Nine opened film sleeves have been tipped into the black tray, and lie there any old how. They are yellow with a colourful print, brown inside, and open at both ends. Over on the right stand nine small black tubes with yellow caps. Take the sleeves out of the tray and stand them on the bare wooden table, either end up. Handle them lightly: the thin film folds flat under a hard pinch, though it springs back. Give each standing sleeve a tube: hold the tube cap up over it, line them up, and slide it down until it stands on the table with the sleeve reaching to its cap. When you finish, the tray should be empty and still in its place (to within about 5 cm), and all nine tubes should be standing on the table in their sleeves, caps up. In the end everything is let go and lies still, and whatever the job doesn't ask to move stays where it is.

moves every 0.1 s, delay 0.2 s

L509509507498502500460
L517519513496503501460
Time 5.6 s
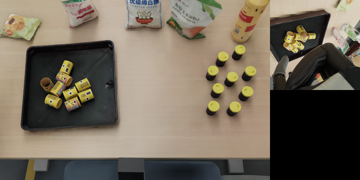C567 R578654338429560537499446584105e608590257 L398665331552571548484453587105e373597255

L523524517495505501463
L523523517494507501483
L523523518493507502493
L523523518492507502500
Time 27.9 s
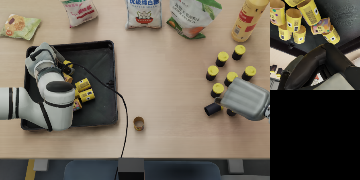C567 R555697319493600497412495547043e595595283 L438693352547583530433511574045e408618294

R506504505486505508500 L495499505500480499500
R503502503493502504500 L498500503500489499500
R502502503494501504500 L498500502500490499500
R503503501491503507500 L496500503500487499500
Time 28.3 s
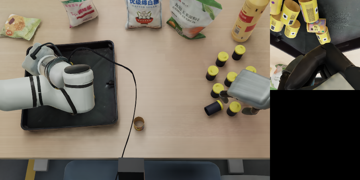C567 R557698320482597482416495554043e593594286 L436693354540582540419512557045e415621296

R505503504493503506500 L497500503500488500500
R503503502495502504500 L497500502500491500500e513495508
R503504502496501503500 L497499503500493500500e509493508
R503503502497501502500 L496498505500496500500
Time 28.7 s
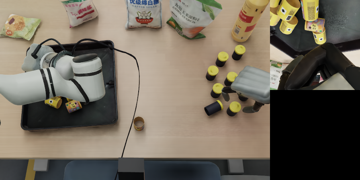C567 R558698321473592472419494558043e592597287 L434693355535582546411513544045e420621297

R502502500 L497498504
R501501499
hold
hold
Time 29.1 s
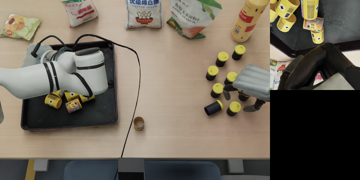C567 R559699322471591470419494559043e592599286 L433692356532582548409513539045e422620299

hold
R500509499
R500517499
R500517499
R500511499
R499506500500500500475
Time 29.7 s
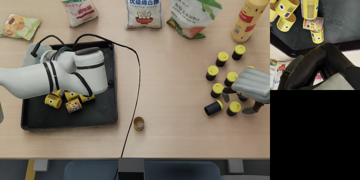C567 R559703322471591469419494559043e591602286 L433692356532581548409513539045e422620299

R499503500500500501475
R500501501500500500488
hold
hold
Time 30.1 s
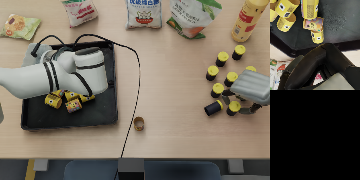C567 R559705322470590469419493559029e590606285 L433692356532581548409513539045e422620299

hold
R500489500
R501478500
R492472502
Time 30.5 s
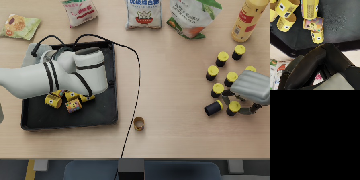C567 R559704321471590469419494559029e591603286 L433692356532581548409513539045e422620299

R482474500500498500500
R471481499500497501500
R469487499501497501500
R466492497500497501500
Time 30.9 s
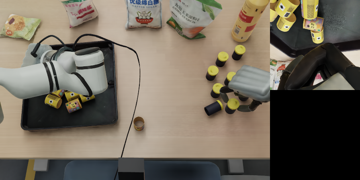C567 R554696320471590468418494557029e591594288 L433692356532581548409513539045e422620299

R467493498
R466494499500497500500
R466495498500497500500
R465496498500497500500
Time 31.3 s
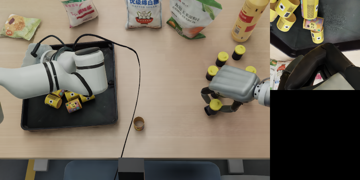C567 R541693319473590467416494554029e589589292 L433692356532581548409513539045e422620299

R465496497499497501500
R464496497500497501500
R464496497500497501500
R464495496499497501500
